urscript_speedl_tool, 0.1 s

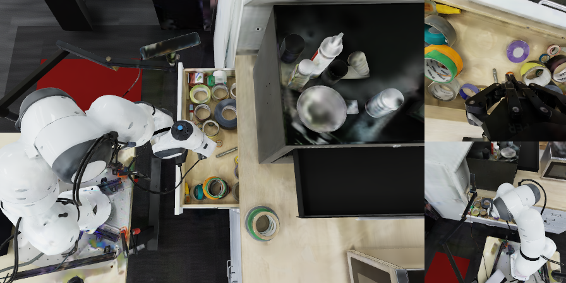R -37 1104 226, 18 98 4, -23 0 97, 1. Camera 1091, 0 97 22, 100 0 0

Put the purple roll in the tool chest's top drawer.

speedl(in_tool([0.000, 0.000, 0.000, 0.00, 0.00, 0.00]), a=5)
rq_move(131)
